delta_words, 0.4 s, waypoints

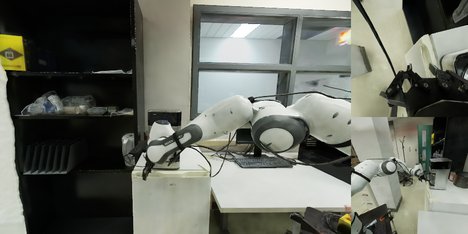R -154 432 735, -28 93 24, 25 -17 95, 60. Camera 443, 0 14 99, 100 -1 0

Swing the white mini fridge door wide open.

R left 6 down 27 away 6 tipleft 1 close 1
